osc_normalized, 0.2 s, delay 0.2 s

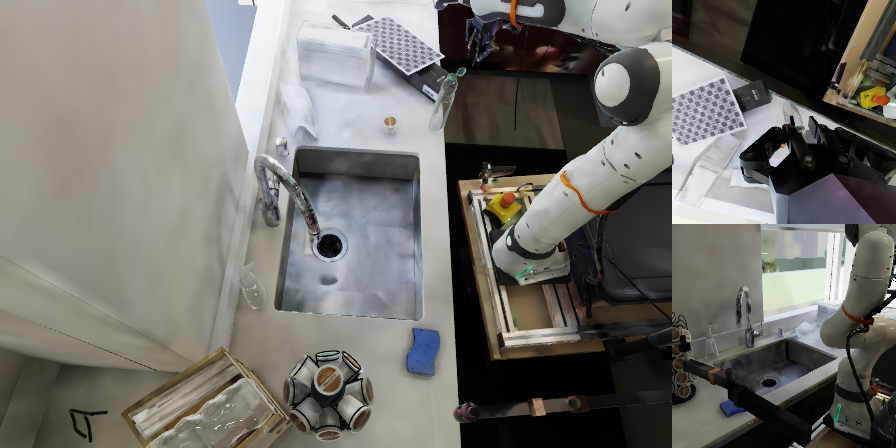R 121 -497 265, 0 0 -100, -32 95 0, 31. Camera 555 485 1162, -2 -45 -89, -100 3 0

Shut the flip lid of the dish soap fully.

[0.000, 0.002, -0.063, -0.001, 0.006, 0.006, 0.99]
